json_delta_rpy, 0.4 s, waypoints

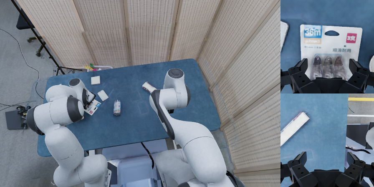R 324 -241 296, -3 -2 -100, -100 -5 3, 85. L 518 332 20, -1 0 -100, -83 56 1, 85. Camera -83 -47 1224, 48 -3 -88, -9 -100 -1

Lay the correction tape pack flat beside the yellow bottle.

{"left": {"position": {"x": -0.2, "y": 0.4, "z": 75.7}, "rotation": {"roll": 0.0, "pitch": -0.5, "yaw": 0.0}}}
